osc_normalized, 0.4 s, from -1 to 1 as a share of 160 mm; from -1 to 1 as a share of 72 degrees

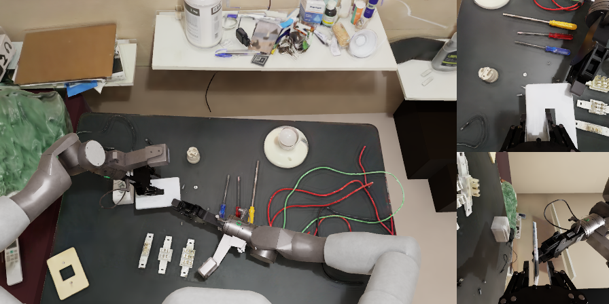R 386 107 127, 42 91 1, 0 -1 100, 29. L 447 165 133, 4 -50 -87, -100 -8 0, 32. Camera 48 -16 1198, 42 -1 -91, -2 -100 0

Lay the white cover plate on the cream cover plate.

[-0.066, -0.349, 0.017, 0.000, 0.000, 0.000, 0.14, -0.173, 0.211, -0.046, 0.000, -0.002, -0.105, 1.00]
